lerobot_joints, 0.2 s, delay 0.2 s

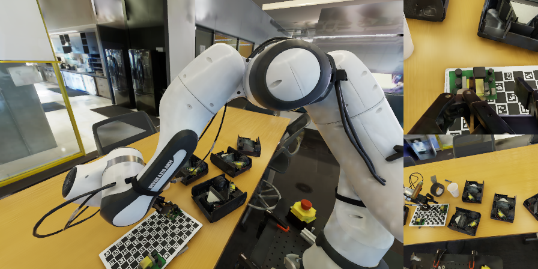R joints 22 40 16 -98 -43 99 -32, 508 201 97, -5 -70 -71, -100 0 7, 49. Camera 117 462 603, 59 -68 -42, -74 -67 4
{"j1.pos": 22.3, "j2.pos": 40.1, "j3.pos": 15.8, "j4.pos": -98.3, "j5.pos": -43.0, "j6.pos": 98.6, "j7.pos": -32.5, "grip.pos": 58}

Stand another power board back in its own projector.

{"j1.pos": 28.8, "j2.pos": 51.2, "j3.pos": 13.4, "j4.pos": -84.5, "j5.pos": -46.6, "j6.pos": 88.7, "j7.pos": -33.3, "grip.pos": 58}
